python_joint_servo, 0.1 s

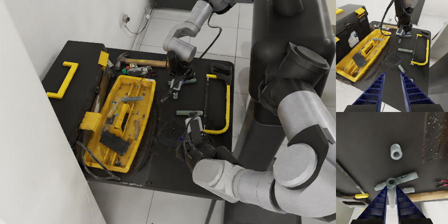R joints -61 -47 80 -95 -57 84 -104, 313 -250 55, -3 -26 -96, 99 -12 0, 20. L joints 64 99 19 -131 4 -26 48, 229 205 260, 36 -79 -50, -91 -42 0, 37. Camera 190 763 1080, 11 -62 -78, -98 -19 1
right.servo_j([-1.071, -0.815, 1.402, -1.653, -0.994, 1.467, -1.811])
right.gripper.move(0.020)
left.servo_j([1.108, 1.730, 0.330, -2.284, 0.076, -0.452, 0.833])
left.gripper.move(0.037)

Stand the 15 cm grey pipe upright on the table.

right.servo_j([-1.102, -0.856, 1.325, -1.772, -1.075, 1.484, -1.764])
right.gripper.move(0.006)
left.gripper.move(0.038)
